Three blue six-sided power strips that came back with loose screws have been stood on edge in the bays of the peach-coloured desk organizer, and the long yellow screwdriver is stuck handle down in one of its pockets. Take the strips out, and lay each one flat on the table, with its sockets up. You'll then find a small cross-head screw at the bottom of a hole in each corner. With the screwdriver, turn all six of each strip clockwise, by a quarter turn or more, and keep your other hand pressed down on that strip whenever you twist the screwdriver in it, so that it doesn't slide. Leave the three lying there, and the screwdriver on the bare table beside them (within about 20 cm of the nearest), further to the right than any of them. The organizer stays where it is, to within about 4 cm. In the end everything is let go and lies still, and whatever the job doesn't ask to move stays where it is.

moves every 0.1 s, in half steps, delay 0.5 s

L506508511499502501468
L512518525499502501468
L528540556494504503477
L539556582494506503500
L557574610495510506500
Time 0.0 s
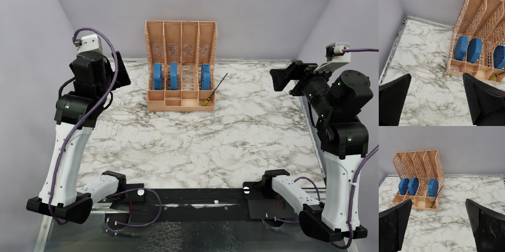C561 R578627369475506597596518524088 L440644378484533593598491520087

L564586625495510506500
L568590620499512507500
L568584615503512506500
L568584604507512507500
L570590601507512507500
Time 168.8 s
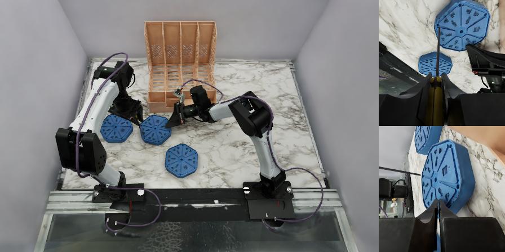C561 R480737381404528490520585548000 L454699364501600500548499588017

R504518498498502493500 L500510503
R504518498498502493500 L500508503
R504518501498502493500 L500506503
R504518501498502493500 L500506503
R506518500498502493500 L500506503
R504518498498502493500 L500506503
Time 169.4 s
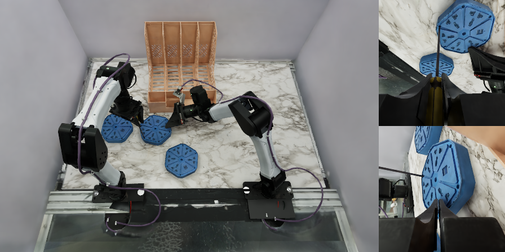C561 R480737381404528490520585548000 L454702365501600495548504588017

R504518498498502493500 L500504503
R504518498498502493500
R504518501498502493500
R504518501498502493500
R506518500498502493500
R504518501498502493500
R504518501498502493500
R504518498498502493500 L503506497497502500490
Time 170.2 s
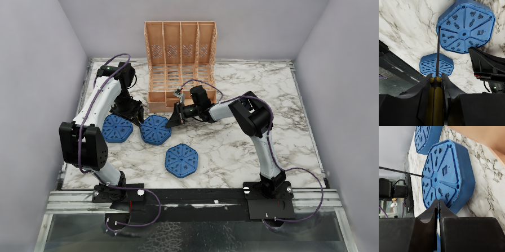C561 R480737381404528490520585548000 L454702365501600494548505588017

R504518498498502493500 L505508494
R504518498498502493500 L496508499497498500490
R506518500498502493500 L486508503497494500490
R504518501498502493500 L489510503497546497490
R506518500498502493500 L496510502500598494490
R504518498498502493500 L497510500503644494490
R504518498498502493500 L494510497507670493490
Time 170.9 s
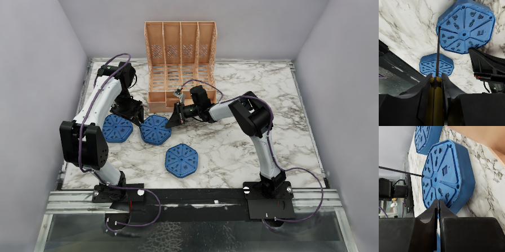C561 R480737381404528490520585548000 L454702365501600494548505588017

R504518498498502493500 L488510495508684491490
R504518501498502493500 L483510495510690490490
R504518501498502493500 L479512502508692488490
R504518501498502493500 L481512509507692490490
R506518500498502493500 L486512515505694491490
R506518500498502493500 L492512517505694491490
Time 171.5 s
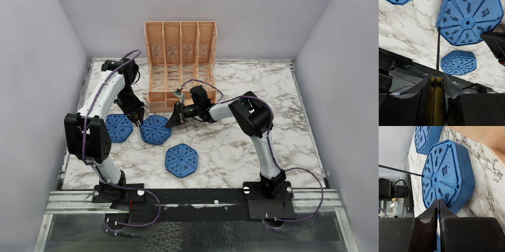C561 R480737381404528490520585548000 L455702365501600494588502547017

R504518498498502493500 L499512510505694491490
R504518498498502493500 L504510504505694491490
R504518498498502493500 L503510497505694491490
R504518501498502493500 L501510496508694491490
R506518500498502493500 L495510490505658491490
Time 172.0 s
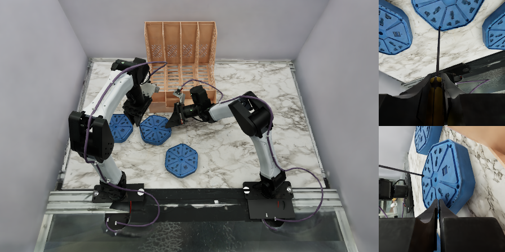C561 R480737381404528490520585548000 L455702364505600498575495433017

R506518500498502493500 L491510486503624494490
R504518498498502493500 L488488478510580495490
R504518498498502493500 L485466469520548494490
R504518498498502493500 L486458471521526492490
R506518500498502493500 L486452474520514494490
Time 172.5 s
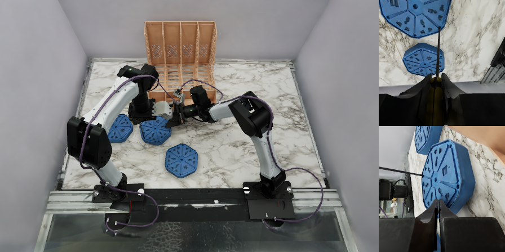C561 R480737381404528490520585548000 L455702363507600497485498401017

R504518501498504493500 L496466480508458494490
R504518501498502493500 L505484486495408493490
R506518500498502493500 L525492488488366492490
R504518501498504493500 L543490488490346490490
R504518498498502493500 L564490483488336492490
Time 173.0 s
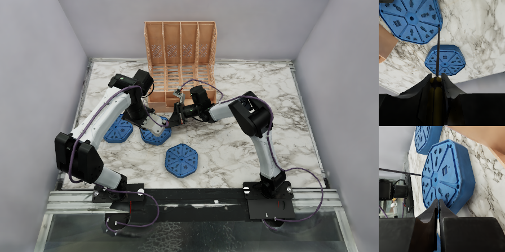C561 R480737381404528490520585548000 L452698360511599505446510417017

R504518498498502493500 L576490480488330492490
R506518500498502493500 L577490481490322493490
R504518501498504493500 L576494480487316493490
R504518501498502493500 L563494485488308495490
R504518501498502493500 L553492492490302496490
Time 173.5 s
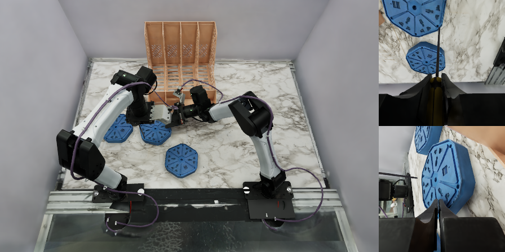C561 R480737381404528490520585548000 L456698359509599505498505400017

R504518501498504493500 L541492500491298498490
R506518500498502493500 L531492507491296498490
R506518500498502493500 L522492512490294499490
R504518501498502493500 L515494514490296499490
R504518498498502493500 L510492507494348500490
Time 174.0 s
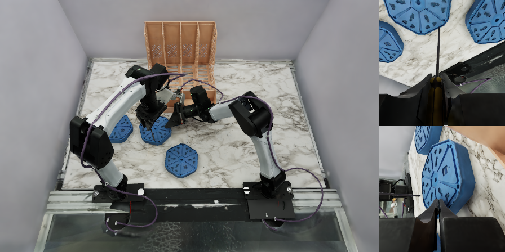C561 R480737381404528490520585548000 L468699358504600503582498442017

R504518498498502493500 L509486502500400497490
R506518500498502493500 L506486503503444497490
R504518501498502493500 L501486499504470496490
R506518500498502493500 L500488497504484496490
R504518498498502493500 L498488496506490497490
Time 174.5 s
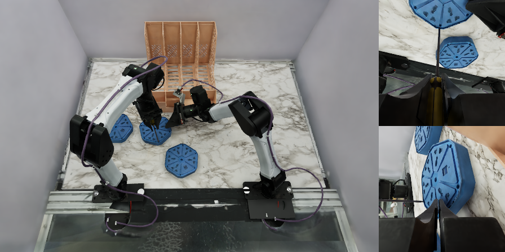C561 R480737381404528490520585548000 L471701360500600498583502555017

R504518498498502493500 L498488496506494497490
R504518498498502493500 L497488497506496497490
R504518501498502493500 L499490499
R504518501498504493500
R504518501498502493500
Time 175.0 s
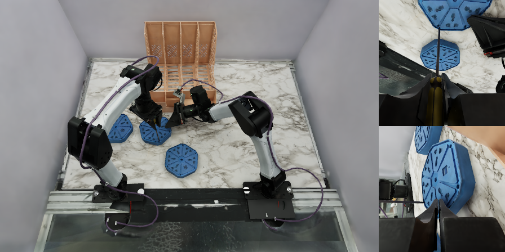C561 R480737381404528490520585548000 L472701361500600497570502572017

R506518500498502493500
R504518501498504493500
R506518500498502493500
R504518498498502493500
R504518501498502493500
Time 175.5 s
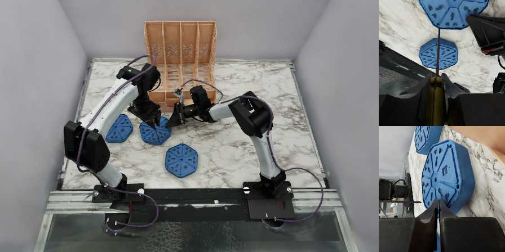C561 R480737381404528490520585548000 L471698360501600500568499574017

R504518498498502493500 L500502503499494499490
R506518500498502493500 L500502506497486500490
R506518500498502493500 L499502504497490500490
R504518501498502493500 L500502503499494501490
R504518498498502493500 L502512504496498502490
R504518498498502493500 L503522506492498503490
R504518498498502493500 L503526506489498506490
R504518501498502493500 L503528506487498505490
R504518501498502493500 L502520504490498505490
R504518501498502493500 L502510504
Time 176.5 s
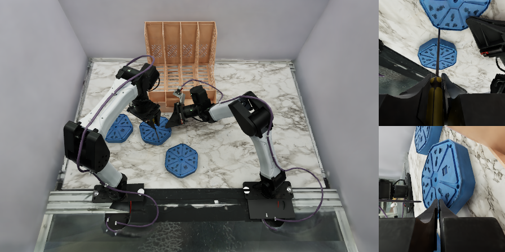C561 R480737381404528490520585548000 L471699361501600500565499576017

R504518498498502493500 L500506503
R506518500498502493500 L500504503
R506518500498502493500 L500504503
R504518501498502493500 L500504503
R504518498498502493500
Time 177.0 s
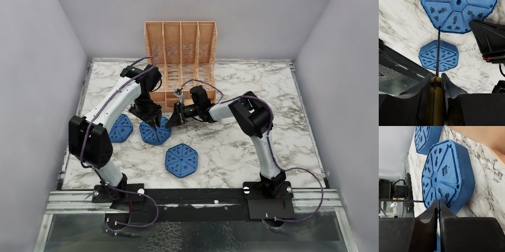C561 R480737381404528490520585548000 L471702361499600495565505576017

R504518498498502493500
R504518498498502493500
R504518501498502493500
R506518500498502493500
R504518501498502493500
R504518498498502493500
R504518498498502493500
R506518500498502493500 L504504496500502500490
R504518501498502493500 L505508491499504501490
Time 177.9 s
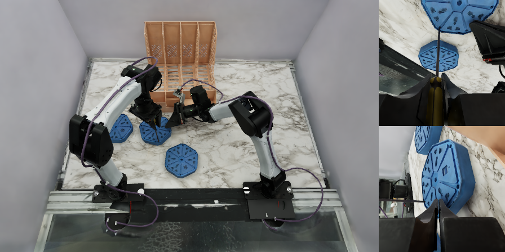C561 R480737381404528490520585548000 L471702361499600494564506576017

R504518501498502493500 L497508497497500500490
R504518498498502493500 L486510506497494500490
R504518498498502493500 L490510505499546499490
R506518500498502493500 L497512500500600494490
R504518501498502493500 L499510499504648493490
R506518500498502493500 L496510496507674493490
R504518498498502493500 L490510496508686491490
R504518498498502493500 L483510498508692488490
R504518498498502493500 L482512505505694488490
R504518501498502493500 L482512511505696488490
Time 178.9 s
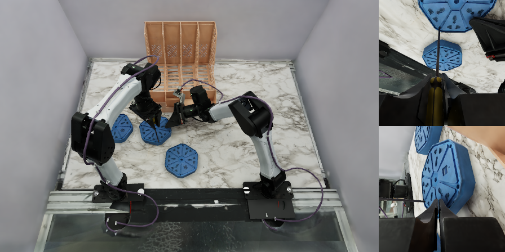C561 R480737381404528490520585548000 L471702362500600492578505563017

R506518500498502493500 L489512515505700491490
R504518501498502493500 L496512516505702491490
R504518498498502493500 L502512510504704493490
R504518498498502493500 L506510503504704493490
R504518498498502493500 L506510497505704491490
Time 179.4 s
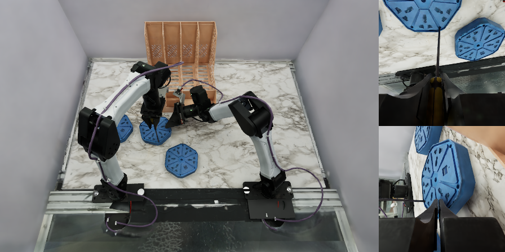C561 R480737381404528490520585548000 L471702361502600497594497467017

R504518501498502493500 L501510496504704490490
R504518501498504493500 L497510492502668491490
R506518500498502493500 L491510489500634494490
R506518500498502493500 L487488482508590494490
R504518501498502493500 L484466477515554492490
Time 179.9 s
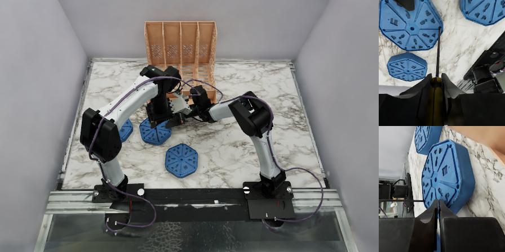C561 R480737381404528490520585548000 L471702360505600496501496400017

R504518498498502493500 L482458478517530491490
R504518498498502493500 L484452479517518491490
R506518500498502493500 L491462486508462494490
R504518501498504493500 L498478493498410496490
R504518501498502493500 L513488507490362496490
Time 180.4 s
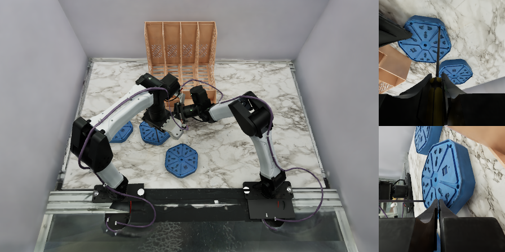C561 R480737381404528490520585548000 L470702359508600496437502422017

R504518498498502493500 L529488519490336493490
R504516501498502493500 L541488527490322493490
R506518500498502493500 L546488529491316492490
R504518501498502493500 L548486531493312490490
R504518498498502493500 L546486526491310492490
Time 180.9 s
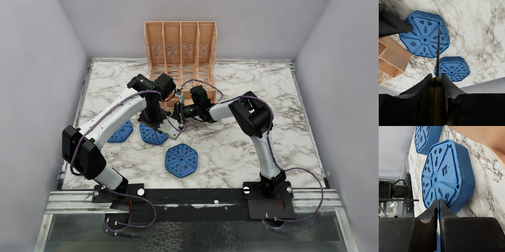C561 R480737381404528490520585548000 L469698358511599502449507414017

R504518498498502493500 L538486518491310492490
R506518500498502493500 L532484513490310493490
R504518501498502493500 L523484505488310495490
R504518501498502493500 L521482506488312495490
R504518498498502493500 L519482509490312496490
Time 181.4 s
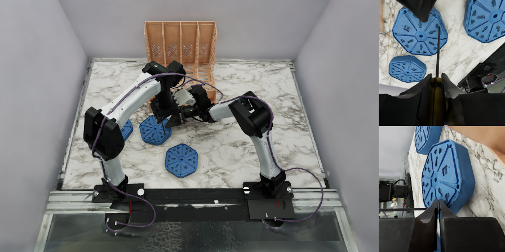C561 R480737381404528490520585548000 L478699366508600504547500412017

R504518498498502493500 L516484506489312498490
R504518498498502493500 L509484502491362498490
R504518501498502493500 L504484498497410497490
R504518501498502493500 L503484497500454497490
R506518500498502493500 L500484494503476497490
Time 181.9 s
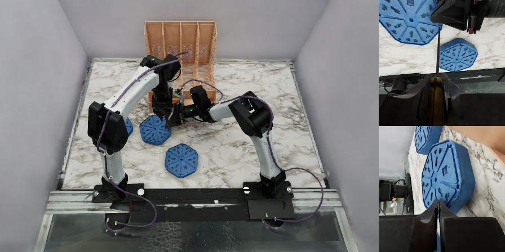C561 R480737381404528490520585548000 L482700370504600504600496504017

R504518498498502493500 L498484493503488497490
R506518500498502493500 L497484494504494498490
R506518500498502493500 L497484494
R504518501498502493500 L498484496506502497490
R504518498498502493500 L498488496
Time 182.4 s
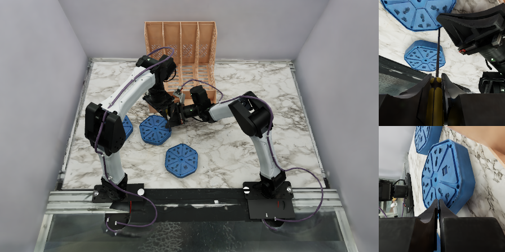C561 R480737381404528490520585548000 L483701372501600499574499567017

R504518498498502493500 L500494497
R504518498498502493500
R506518500498502493500
R504518501498502493500
R506518500498502493500
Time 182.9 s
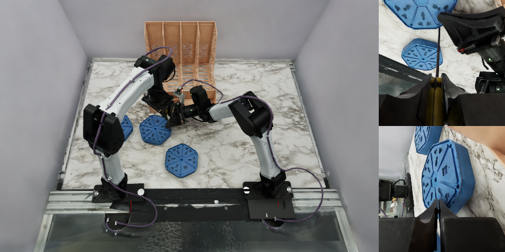C561 R480737381404528490520585548000 L483699371502600501572497570017

R504518498498502493500
R504518498498502493500
R506518500498502493500
R504518501498502493500
R504518501498502493500 L500502506499486501490
R504518498498502493500 L498502511497472500490
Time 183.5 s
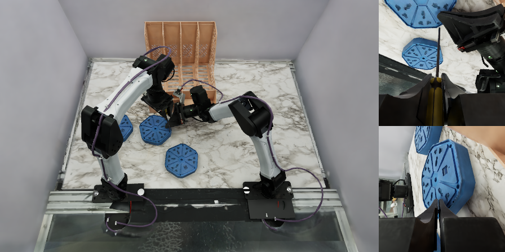C561 R480737381404528490520585548000 L482698371503600502572497569017

R506518500498502493500 L499502510497478500490
R504518498498502493500 L499502507497486500490
R506518500498502493500 L497502506499494501490
R504518498498502493500 L499502504
R504518501498502493500 L499514507496494502490
R504518498498502493500 L502526510492494503490
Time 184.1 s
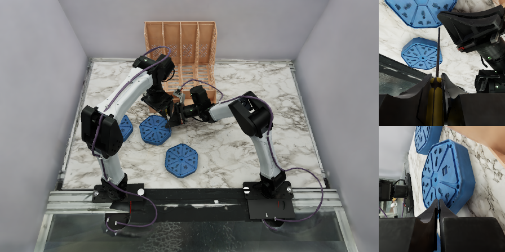C561 R480737381404528490520585548000 L482698372503600502569497572017

R506518500498502493500 L502530510490494505490
R506518500498502493500 L500532508489494506490
R506518500498502493500 L499520507493494505490
R504518498498502493500 L500516506494496503490
R504518498498502493500 L502516507496496502490
R504518498498502493500 L502516507496496502490
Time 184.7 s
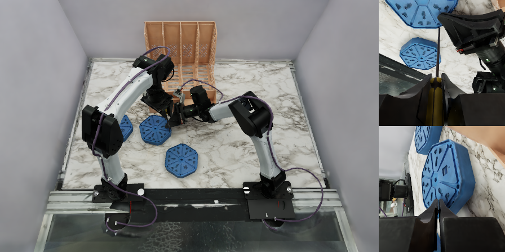C561 R480737381404528490520585548000 L482699372502600500568498573017

R506518500498502493500 L502516507496496502490
R506518500498502493500 L500516506494496503490
R504518501498502493500 L500516506494496503490
R504518498498502493500 L502516504494496503490
R504518498498502493500 L501516501496496502490
R504518498498502493500 L501514501
R504518501498502493500 L501514501
R506518500498502493500 L501516501
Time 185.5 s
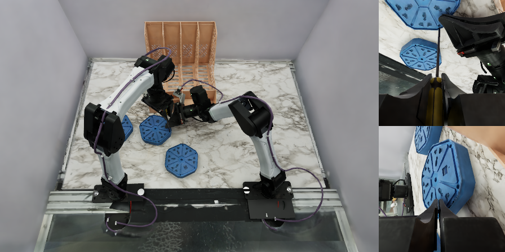C561 R480737381404528490520585548000 L482701372501600498568500573017

R506518500498502493500 L501514501
R504518498498502493500 L501514501
R504518498498502493500
R504518498498502493500
R504518501498504493500
R504518501498504493500 L504506496499502501490
R504518501498504493500 L505510491497504503490
R504518501498504493500 L499512499497500503490
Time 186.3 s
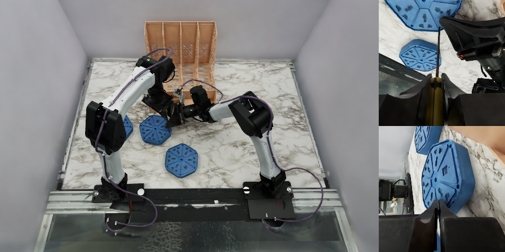C561 R480737381404528490520585548000 L482702373501600497567502574017

R504518501498504493500 L488512508497496503490
R504518501498504493500 L490512505500548500490
R504518501498504493500 L496514499501600499490
R506518503498504493500 L496514499507646498490
R506518503498504493500 L494514497508672497490
R504518501498504493500 L487514499511686497490
R506518500498502493500 L485514502511694497490
R506518500498502493500 L483514509511696497490
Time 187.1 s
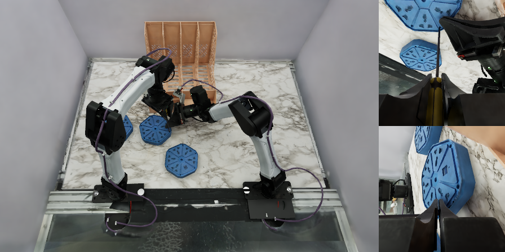C561 R480737381404528490520585548000 L482702373501600497575501566017

R504518501498504493500 L484514515510698498490
R506518500498502493500 L491514519510702498490
R504518501498502493500 L497514521510704501490
R504518501498504493500 L503514517510708501490
R504518498498502493500 L509514511509710502490
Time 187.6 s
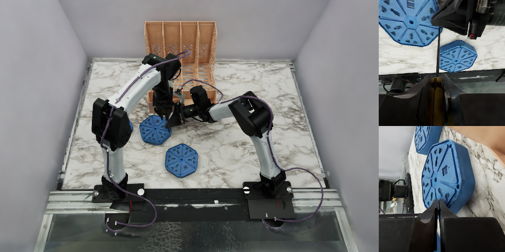C561 R480737381404528490520585548000 L482702372504600501597496474017

R506518500498502493500 L510514507507712501490
R504518501498504493500 L509514505506714500490
R504518501498502493500 L501514501501672501490
R504518498498502493500 L496514496500634503490
R504518501498504493500 L490490490506588500490
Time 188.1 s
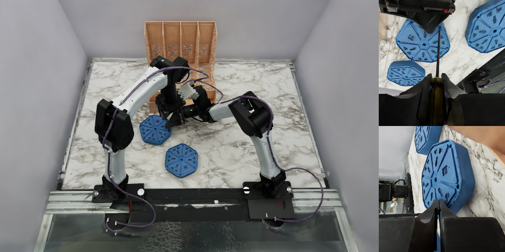C561 R480737381404528490520585548000 L482702371508600500524498403017

R506518500498502493500 L487468488510552495490
R506518500498502493500 L488460489511528494490
R504518501498504493500 L488452489511516494490
R504518498498502493500 L470454488508460494490
R506518500498502493500 L453456486504406493490
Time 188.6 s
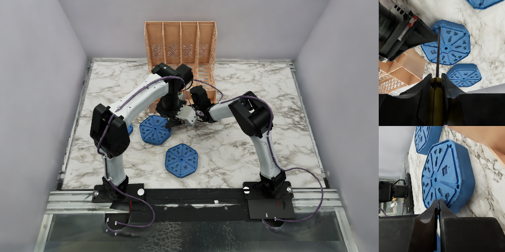C561 R480737381404528490520585548000 L481702371509600498440504420017

R504518501498504493500 L439462495498360493490
R506518500498504493500 L427466506495332493490
R504518498498502493500 L436468525494320495490
R504518501498504493500 L453474541493316496490
R504518501498504493500 L501480550494316492490
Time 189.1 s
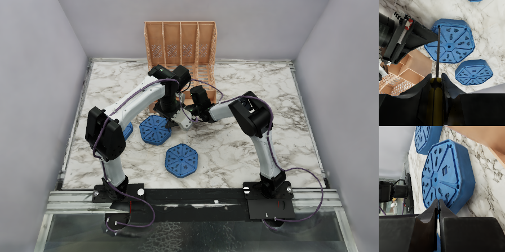C561 R480737381404528490520585548000 L480701370511599499438506422017

R504518501498502493500 L527484550494316489490
R504518501498504493500 L538480538494314486490
R504518501498504493500 L544482532494314486490
R506518500498502493500 L535484524494312486490
R504518501498504493500 L529484522492312488490
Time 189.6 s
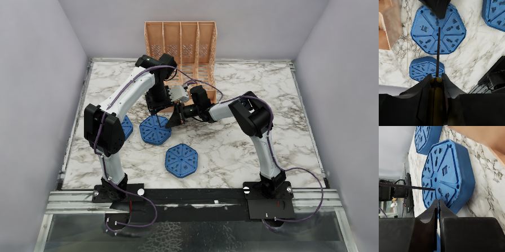C561 R480737381404528490520585548000 L471700375510599505531502405017

R506518500498504493500 L523486522491310489490
R504518501498502493500 L519486520488310489490
R504518501498504493500 L500500500500500500490
R506518500498504493500 L500500500500500500490
R506518500498502493500 L499500499503528500490
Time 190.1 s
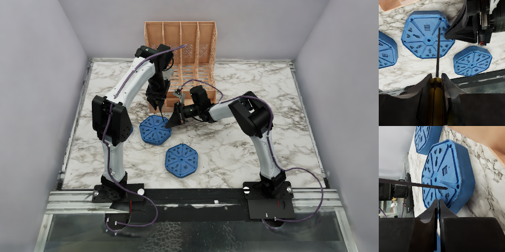C561 R480737381404528490520585548000 L476700382505600506599496483017

R504518501498504493500 L497500500501514501490
R504518501498504493500 L500500500501510501490
R506518500498502493500 L500500500501508501490
R504518501498504493500 L500494500501508501490
R504518501498504493500 L500490500501508501490
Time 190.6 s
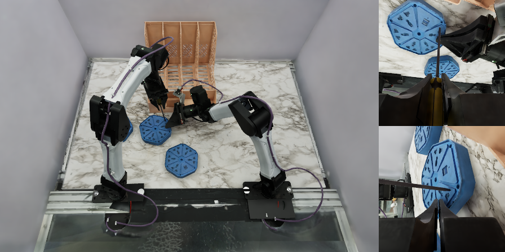C561 R480737381404528490520585548000 L476700384504600504595495530017

R506518500498502493500 L500488500501506501490
R504518501498504493500 L500486500501506501490
R504518501498504493500 L499486499
R504518498498502493500 L500486500
R504518501498504493500 L500486500
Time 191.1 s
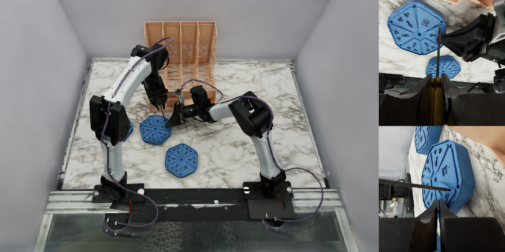C561 R480737381404528490520585548000 L476701384504600504596495528017

R506518503498504493500 L500486500
R504518501498504493500 L500486500
R504518501498504493500 L500486500
R506518500498502493500 L500486500
R506518500498504493500 L500488500
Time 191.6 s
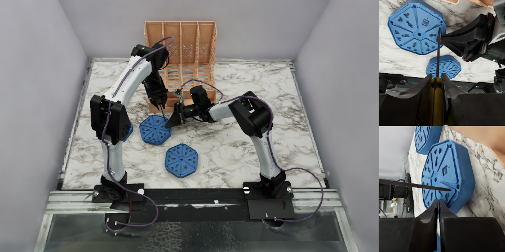C561 R480737381404528490520585548000 L477701384504600504596495528017

R504518501498504493500 L500490500
R504518501498502493500 L500492500
R504518501498504493500 L500492500
R504518501498504493500 L500494500
R506518500498502493500 L500496500
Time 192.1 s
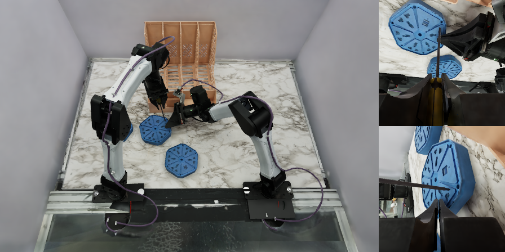C561 R480737381404528490520585548000 L477700384504600504597495525017

R504518501498504493500 L500496500
R504518501498504493500
R506518500498502493500 L500496500
R506518503498504493500 L500496500
R504518501498504493500
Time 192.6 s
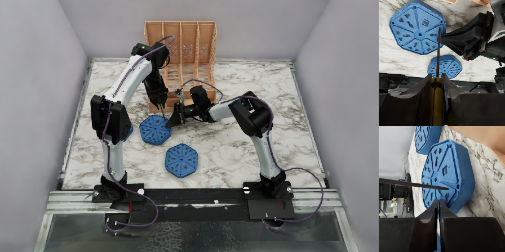C561 R480737381404528490520585548000 L476699384503600505597495525017

R506518500498502493500
R506518500498502493500
R504518501498504493500
R504518498498502493500
R504518498498502493500 L501492499500466497490
R504518501498504493500 L503486500500434494490
R504518501498504493500 L504488504498408493490
R504518501498504493500 L505496510495396490490
R506518503498504493500 L506508517495410493490
R504518501498504493500 L505518521494426495490
R506518500498504493500 L504522522494450497490
R506518500498502493500 L501522520494468497490
R504518501498504493500 L498520514496482499490
R504518501498504493500 L496520513496488499490
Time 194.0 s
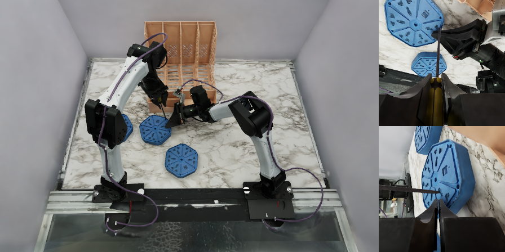C561 R480737381404528490520585548000 L477695383504600507582493557017

R506518500498502493500 L496520510496492499490
R506518503498504493500 L496520510496492499490
R504518501498504493500 L495520509496494499490
R504518498498502493500 L496518507497494500490
R506518500498502493500 L499514504
